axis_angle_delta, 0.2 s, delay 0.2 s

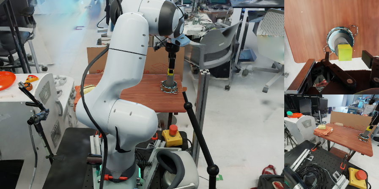R 641 -192 131, -1 1 -100, 100 0 -1, 71. Camera -554 -116 845, 80 6 -60, 7 -100 0

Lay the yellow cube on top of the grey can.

position: -0.1 0.0 7.2; rotation: -0.73 -0.68 0.07 0.3; gripper: 7.1
